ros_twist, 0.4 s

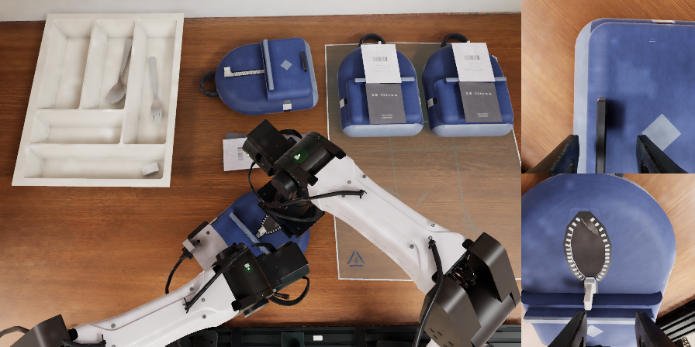R 231 38 129, -14 14 -98, -70 -72 0, 31. L 147 139 93, 27 26 -92, 73 -69 2, 36. Camera 59 55 896, 32 3 -95, 5 -100 -2

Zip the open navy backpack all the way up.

right_twist: {linear: {x: -0.002, y: 0.031, z: -0.001}, angular: {x: 0.00, y: 0.00, z: 0.00}}
right_gripper: {position: 0.032}
left_twist: {linear: {x: 0.000, y: 0.000, z: -0.002}, angular: {x: 0.00, y: 0.00, z: 0.00}}
left_gripper: {position: 0.036}
